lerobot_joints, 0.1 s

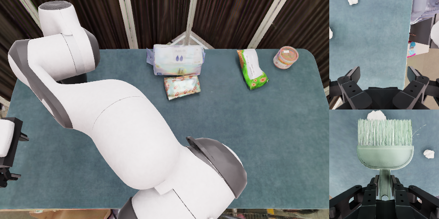R joints 44 51 -9 -58 23 97 6, 523 266 175, -31 12 -94, -31 -95 -2, 20. L joints 7 -42 8 -154 5 111 53, 310 338 305, -2 -1 -100, -100 -4 2, 85. Camera 225 -22 843, 38 0 -93, 1 -100 1
{"right_j1.pos": 44.2, "right_j2.pos": 50.6, "right_j3.pos": -8.7, "right_j4.pos": -58.1, "right_j5.pos": 23.5, "right_j6.pos": 97.4, "right_j7.pos": 5.7, "right_grip.pos": 24, "left_j1.pos": 6.9, "left_j2.pos": -41.8, "left_j3.pos": 8.1, "left_j4.pos": -153.6, "left_j5.pos": 5.4, "left_j6.pos": 111.0, "left_j7.pos": 53.4, "left_grip.pos": 100}

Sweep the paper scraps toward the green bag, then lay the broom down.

{"right_j1.pos": 40.5, "right_j2.pos": 54.5, "right_j3.pos": -7.9, "right_j4.pos": -52.4, "right_j5.pos": 29.8, "right_j6.pos": 96.5, "right_j7.pos": 17.4, "right_grip.pos": 0, "left_j1.pos": 6.9, "left_j2.pos": -41.8, "left_j3.pos": 8.1, "left_j4.pos": -153.6, "left_j5.pos": 5.4, "left_j6.pos": 111.0, "left_j7.pos": 53.4, "left_grip.pos": 100}
